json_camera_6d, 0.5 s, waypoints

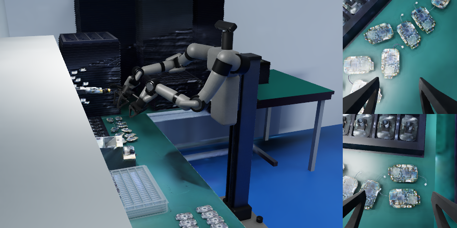R -341 -58 2251, -54 84 5, -40 -31 86, 82. L -219 4 2081, -50 66 56, 52 -29 81, 49. Camera 829, 0 -94 -34
{"right": {"position": [-0.341, -0.058, 2.251], "rotation": [-0.742, -0.444, -0.502, -0.398, -0.311, 0.863], "gripper": 0.082}, "left": {"position": [-0.219, 0.004, 2.081], "rotation": [-0.695, -0.690, 0.202, 0.519, -0.287, 0.805], "gripper": 0.049}}

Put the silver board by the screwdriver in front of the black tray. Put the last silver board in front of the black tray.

{"right": {"position": [-0.336, -0.057, 2.256], "rotation": [-0.754, -0.419, -0.506, -0.400, -0.318, 0.860], "gripper": 0.084}, "left": {"position": [-0.213, 0.004, 2.083], "rotation": [-0.699, -0.683, 0.210, 0.523, -0.290, 0.801], "gripper": 0.051}}
